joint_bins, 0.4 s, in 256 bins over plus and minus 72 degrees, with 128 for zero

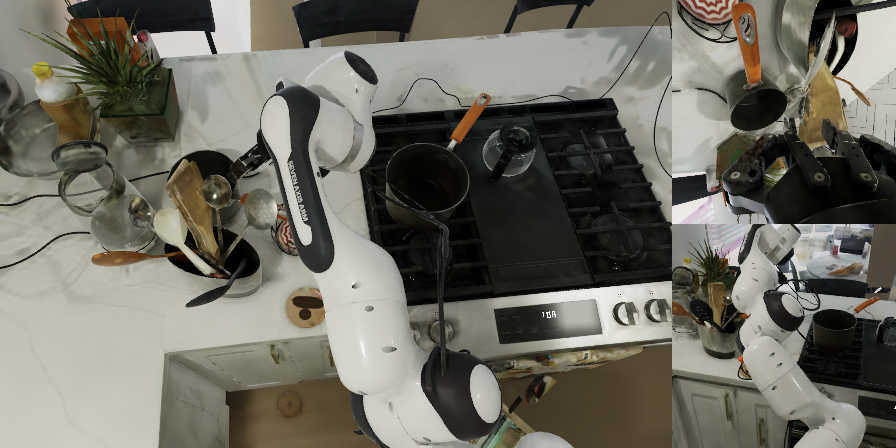R joints -155 -48 102 -65 91 87 -41, 785 -67 284, 45 50 -74, -22 87 45, 40. Camera 298 162 1031, 32 -33 -89, -72 -69 0

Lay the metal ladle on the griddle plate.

128 126 125 128 131 127 128 114
